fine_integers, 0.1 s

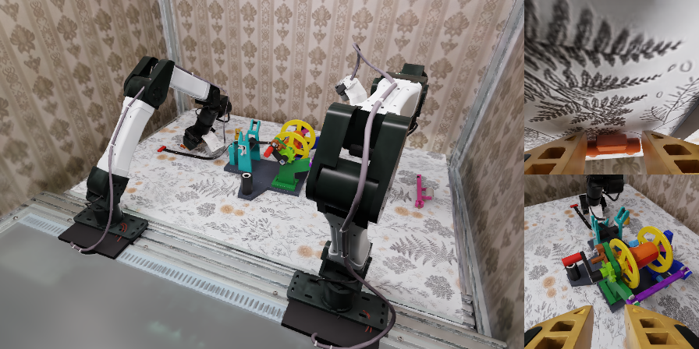R 267 -202 271, 41 79 -45, 89 -46 1, 21. L 438 326 14, 3 51 -86, -99 13 4, 39. Camera -405 -304 598, 76 31 -58, 38 -92 0
26657,-20242,27145,-19561,-11989,-12097,2078,43805,32586,1395,-17783,20554,5328,3881

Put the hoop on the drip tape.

26629,-20215,27130,-19547,-11998,-12082,2164,44307,33315,1981,-17732,20440,4669,3782
